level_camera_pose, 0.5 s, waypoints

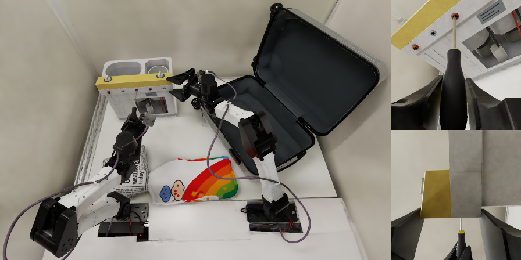R -123 698 674, -82 4 57, 2 100 -4, 70. L -272 715 507, -6 0 100, 80 59 4, 27. Camera 949, -2 85 53, 100 2 0
R469675418418504557502600496070 L432679377494500600580559504027

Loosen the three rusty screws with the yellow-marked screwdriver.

R470674419418503558502600497029 L432679379493501600580560504000
